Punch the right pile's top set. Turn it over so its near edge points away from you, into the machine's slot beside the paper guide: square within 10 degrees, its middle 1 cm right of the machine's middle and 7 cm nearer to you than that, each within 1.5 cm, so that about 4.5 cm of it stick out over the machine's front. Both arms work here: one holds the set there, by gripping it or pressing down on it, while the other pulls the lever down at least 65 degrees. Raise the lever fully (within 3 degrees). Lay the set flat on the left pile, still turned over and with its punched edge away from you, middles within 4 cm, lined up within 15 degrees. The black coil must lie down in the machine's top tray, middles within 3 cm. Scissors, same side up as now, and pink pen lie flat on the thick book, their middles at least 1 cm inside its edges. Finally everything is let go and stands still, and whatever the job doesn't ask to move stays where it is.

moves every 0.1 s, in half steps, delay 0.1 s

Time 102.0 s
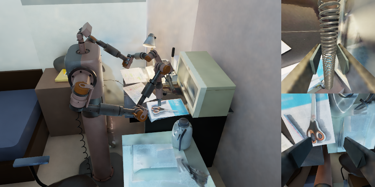C534 R535733550508600500498500400062e494712500 L561732631547588502588452506029e477704682

L447460501e493516495
L486488498
hold
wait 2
L501508522499498504500e496502512
L505524583501496508500e482506546
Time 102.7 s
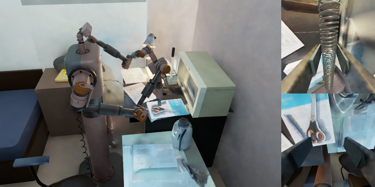C534 R535733550508600500498500400062e494712500 L552726632547588502588453505029e474706686

L505540658500494514500e460510585
L497546718498490516500e440510615
L482536752498488514500e422502629
L469518758499488510500e415492626
L460502735497488506500e417484610
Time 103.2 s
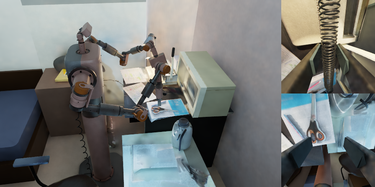C534 R535733550508600500498500400062e494712500 L550735679536593504593463509029e462708707

L459488688498490502500e430482585
L470486619500494500500e455484552
L488492547e481492520
L499498508
hold
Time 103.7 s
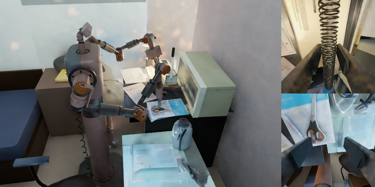C534 R535733550508600500498500400062e494712500 L544733713535594505593465515029e449705724

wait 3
L512502502
L524502505
L527502506
L528500504
L520500503
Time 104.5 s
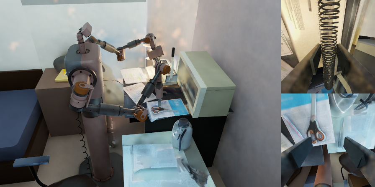C534 R535733550508600500498500400062e494712500 L548734713535594505593465514029e452704723

L520500503
L524500503
L528502504
L530502504
L520500503
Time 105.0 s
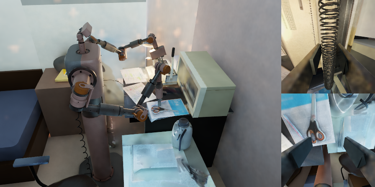C534 R535733550508600500498500400062e494712500 L554734714535594505593465514029e456701720

L518500502
L524500505
L530500504
L530500504
L520500503
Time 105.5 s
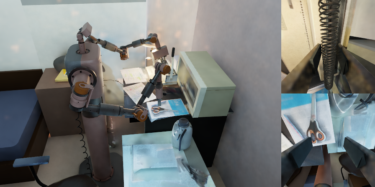C534 R535733550508600500498500400062e494712500 L561734715535594505593465514029e460698718

L518504502
L524508503
L526508503
L526508503
L518506502
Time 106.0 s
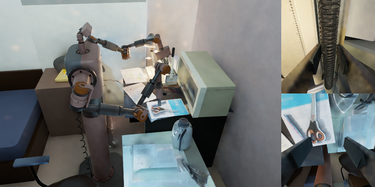C534 R535733550508600500498500400062e494712500 L567736716535594505593465514029e464696715

L512512504
L512520502
L512526502
L510522501
L506520501
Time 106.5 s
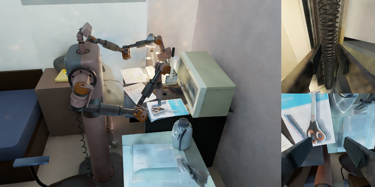C534 R535733550508600500498500400062e494712500 L570740717535594505593465514029e466695712

L502520500
L500522500
L500522500
L500512500
L500504500
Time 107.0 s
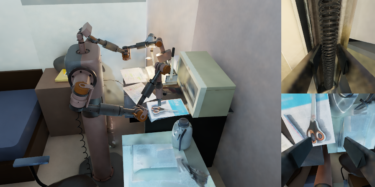C534 R535733550508600500498500400062e494712500 L571745717535594505592465514029e466697712

L500500500500500500514
hold
L498498500
hold
L492472499
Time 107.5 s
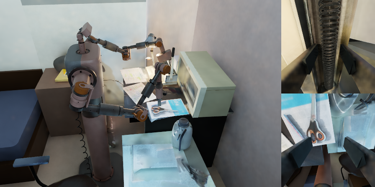C534 R535733550508600500498500400062e494712500 L571745717535594505592465514043e466697712

L484446498
L472428496
L460418495
L452414494502500498508
L450414493502500498508
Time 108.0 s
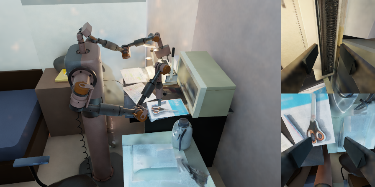C534 R535733550508600500498500400062e494712500 L564730715534594505593465514046e464694715

L470450496
L492484501
hold
Le505504493
Le505504493
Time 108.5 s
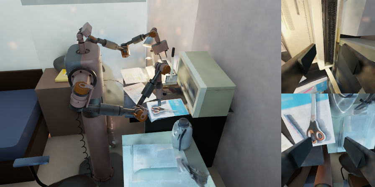C534 R535733550508600500498500400062e494712500 L559720715535593506592464514051e462693719

hold
hold
hold
hold
hold
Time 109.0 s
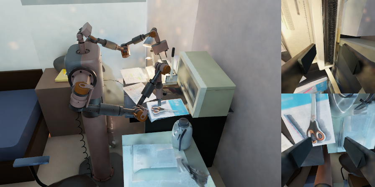C534 R535733550508600500498500400062e494712500 L559720715535593506592464514051e462693718

hold
hold
hold
hold
hold
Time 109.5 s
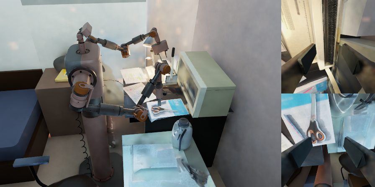C534 R535733550508600500498500400062e494712500 L559720715535593506592464514051e462693718

hold
hold
hold
hold
hold
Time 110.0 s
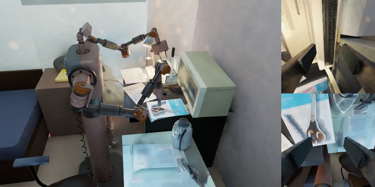C534 R535733550508600500498500400062e494712500 L559720715535593506592464514051e462693718

done
